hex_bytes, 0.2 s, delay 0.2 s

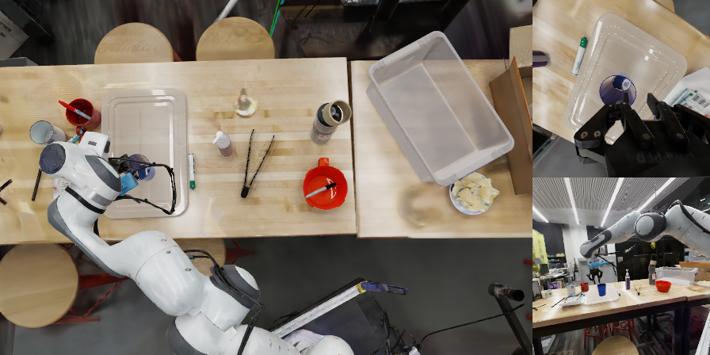R -427 1263 190, 11 99 5, -86 12 -50, 40. Camera 1401, 0 99 14, 100 0 0

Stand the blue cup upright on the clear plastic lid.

7FA80780F8008008008C3
